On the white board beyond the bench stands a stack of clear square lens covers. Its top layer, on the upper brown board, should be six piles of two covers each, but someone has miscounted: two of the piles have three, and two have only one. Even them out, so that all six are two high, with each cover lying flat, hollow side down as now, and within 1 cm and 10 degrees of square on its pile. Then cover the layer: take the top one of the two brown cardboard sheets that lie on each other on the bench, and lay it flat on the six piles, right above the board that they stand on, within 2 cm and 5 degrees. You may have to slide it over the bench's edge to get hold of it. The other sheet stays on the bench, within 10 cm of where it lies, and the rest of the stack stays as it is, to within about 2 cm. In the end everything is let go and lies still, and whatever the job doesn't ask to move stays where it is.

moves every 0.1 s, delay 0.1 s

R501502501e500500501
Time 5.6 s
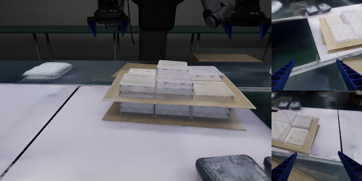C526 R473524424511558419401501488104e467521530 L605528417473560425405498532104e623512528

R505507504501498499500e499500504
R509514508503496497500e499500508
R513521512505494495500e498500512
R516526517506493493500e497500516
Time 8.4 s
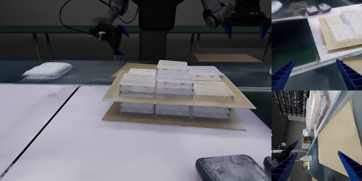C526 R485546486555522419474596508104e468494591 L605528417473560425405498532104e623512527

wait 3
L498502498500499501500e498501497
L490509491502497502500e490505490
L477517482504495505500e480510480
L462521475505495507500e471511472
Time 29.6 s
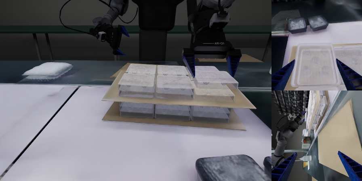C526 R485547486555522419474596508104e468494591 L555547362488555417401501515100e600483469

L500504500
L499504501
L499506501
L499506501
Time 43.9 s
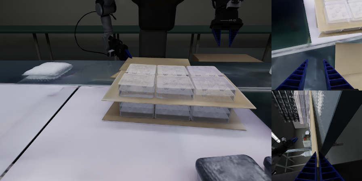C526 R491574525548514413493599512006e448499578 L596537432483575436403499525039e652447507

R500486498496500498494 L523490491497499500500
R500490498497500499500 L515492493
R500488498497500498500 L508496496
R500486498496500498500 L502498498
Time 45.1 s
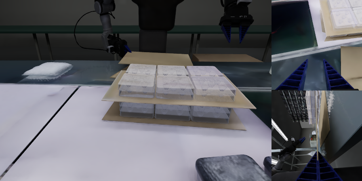C526 R490564524548503413498600503002e446496580 L602534429484573434403500524039e652442511

R502493498
R502494499
R501496499
R501497499
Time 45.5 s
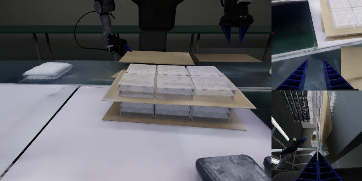C526 R490563524548503412499600502002e446496580 L602534429484573434403500524039e652442511

R501497499
R501497499
R501497499
R501498500
hold
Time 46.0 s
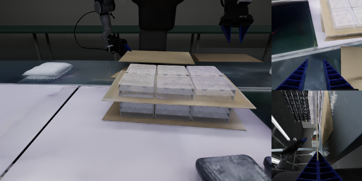C526 R491562524548501412499600501002e446496580 L602534429484573434403500524039e652442511

hold
hold
R500496493
R500492486
R500486476
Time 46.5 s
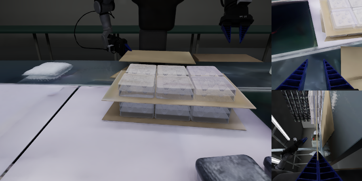C526 R491561521548502412499600501002e444495580 L602534429484573434403500524039e652442511

R501482471
R500481470
R500481471
R501481470
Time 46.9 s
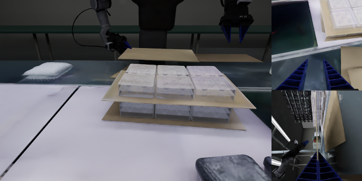C526 R491555509548502412499600502002e439490580 L602534429484573434403500524039e652442511

R501480469
R500486479
R500486479
R500484473499500499498
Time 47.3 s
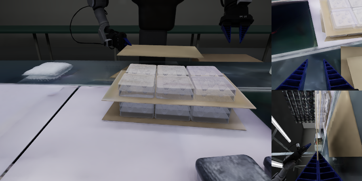C526 R491549499548502412499600502002e435487578 L602534429484573434403500524039e652442511

R501480468
R501487478
R500489477
R500490470
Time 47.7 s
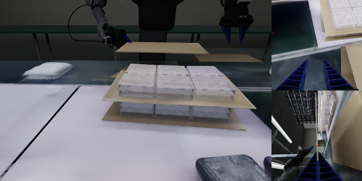C526 R492544488548501412500600501002e432487576 L602534429484573434403500524039e652442511

R500486464
R500491478
R500495478
R500499470
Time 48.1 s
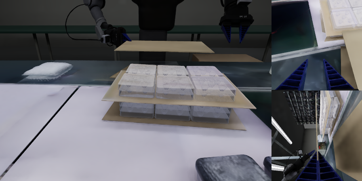C526 R492541477548501412500600501002e430489571 L602534429484573434403500524039e652442511

R500496463
R500497476e495507484
R500498476e495507483
R501501470
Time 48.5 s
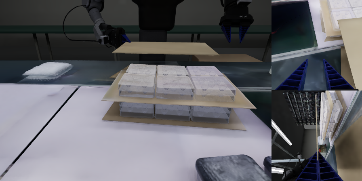C526 R492540465548500412500600500002e429493565 L602534429484573434403500524039e652442511

R500499463
R499499475
R499499476
R500501469
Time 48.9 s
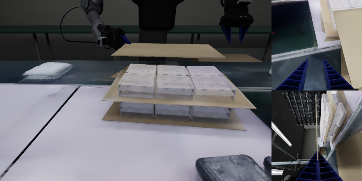C526 R492540453548500412500600500003e429497557 L602534429484573434403500524039e652442511

R500499463
R499500475
R499500476
R499501469
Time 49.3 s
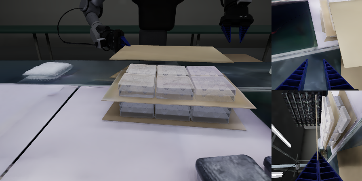C526 R491540441548500412500600500003e429501549 L602534429484573434403500524039e652442511

R500499463
R500500476
R500502476
R499506469
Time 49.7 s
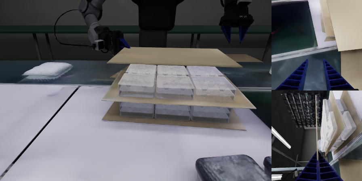C526 R492541430548500412500600500003e430503539 L602534429484573434403500524039e652442511

R499504464
R499503478
R499506482e502500479
R499510480
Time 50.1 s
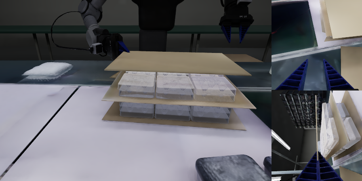C526 R491543419548500412500600500003e432505529 L602534429484573434403500524039e652442511

R500509480
R500508484
R499506487
R499504489
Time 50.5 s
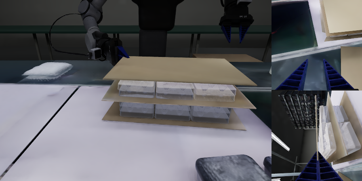C526 R491546412548500412500600500003e435506522 L602534429484573434403500524039e652442511

R499504492
R500502496
R500503498
R500505499
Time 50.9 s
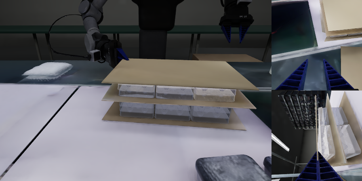C526 R491547410548500412500600500003e436506519 L602534429484573434403500524039e652442511

R500506500
R500506500
R500506500
R500503499
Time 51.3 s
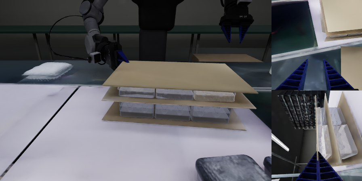C526 R491549410548500412500600500003e437507518 L602534429484573434403500524039e652442511

hold
hold
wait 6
R500501501500500500514
R500501501500500500513
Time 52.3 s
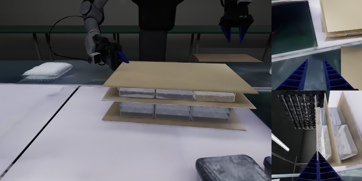C526 R491550409548500412500600500009e438507518 L602534429484573434403500524039e652442511

R500500500500499500509
R500499500
hold
hold
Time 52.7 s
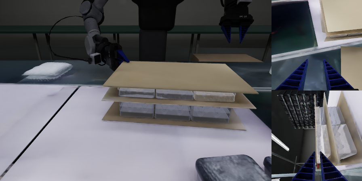C526 R491550409549500413500600500014e437506518 L602534429484573434403500524039e652442511

R497500504
R495500508
R492499516
R489498521
R487496524
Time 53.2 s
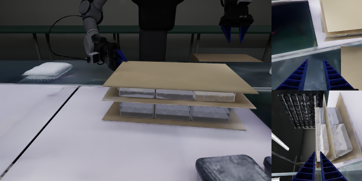C526 R487550415549500413500600500014e434505522 L602534429484573434403500524039e652442511

R487491525
R493493515
R494484514500500500526
R491472518500500500526
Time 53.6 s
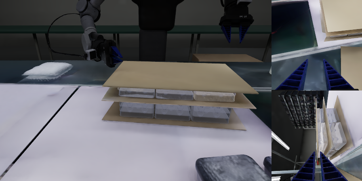C526 R483546423549501413499600500026e429502530 L602534429484573434403500524039e652442511

R492475517500500499514
R497481511
R499490505
R500496501
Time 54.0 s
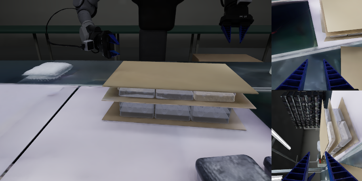C526 R480539428549500413500600500039e424497536 L602534429484573434403500524039e652442511

hold
hold
hold
hold
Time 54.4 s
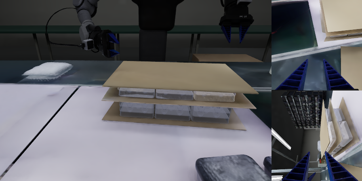C526 R480539428549500413500600500039e423497536 L602534429484573434403500524039e652442511

hold
hold
hold
hold
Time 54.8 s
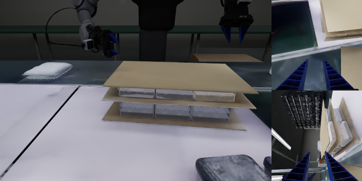C526 R480539428549500413500600500039e423497536 L602534429484573434403500524039e652442511

hold
hold
hold
hold
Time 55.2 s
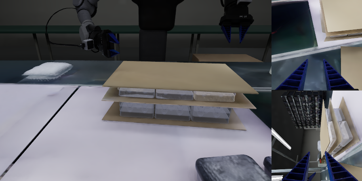C526 R481539428549500413500600500039e423497536 L602534429484573434403500524039e652442511

done
